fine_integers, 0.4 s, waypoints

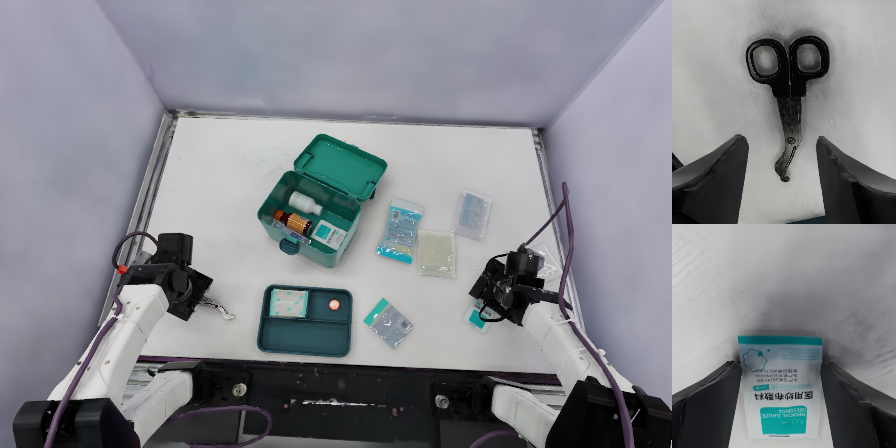R 230 -356 17, 33 -22 -92, -54 -84 0, 55. L 186 348 59, 10 33 -94, 93 -37 -3, 50. Camera 49 10 866, 39 2 -92, 5 -100 0
23019,-35617,1666,28459,-8393,5853,5546,18571,34753,5868,-23958,-16122,-4029,4974

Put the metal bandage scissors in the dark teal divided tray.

23018,-35616,1666,28459,-8394,5853,5124,19376,35087,5593,-23779,-16385,-4394,5001
